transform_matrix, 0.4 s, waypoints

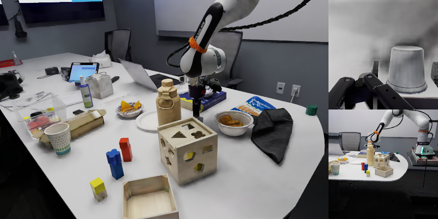R 613 -109 25, -6 8 -99, -59 80 10, 67. Camera 78 555 481, 68 -60 -42, -69 -72 -8
matrix: -0.808 -0.586 -0.059 0.613 -0.589 0.804 0.082 -0.109 0.000 0.101 -0.995 0.025; gripper: 0.067

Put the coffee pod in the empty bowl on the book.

matrix: -0.808 -0.586 -0.059 0.613 -0.589 0.804 0.083 -0.108 -0.001 0.102 -0.995 0.025; gripper: 0.026
